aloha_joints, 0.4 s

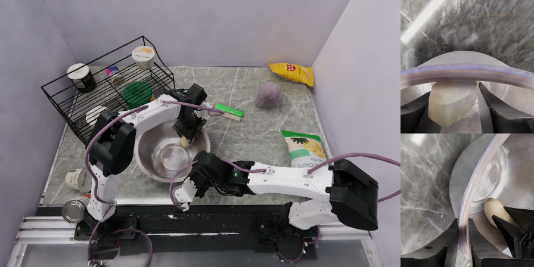R joints 66 81 44 -13 -2 -71, 168 12 101, 24 61 -76, 59 53 61, 15. L joints -39 120 95 -52 1 1, 330 40 68, 17 -16 -97, -65 -76 1, 41. Camera -123 8 861, 51 -2 -86, -1 -100 2
[-0.685, 2.098, 1.663, -0.908, 0.012, 0.016, 0.48, 1.145, 1.414, 0.760, -0.221, -0.031, -1.231, 0.17]

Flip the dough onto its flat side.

[-0.684, 1.984, 1.547, -0.784, 0.019, 0.015, 0.45, 1.145, 1.414, 0.760, -0.221, -0.031, -1.231, 0.08]
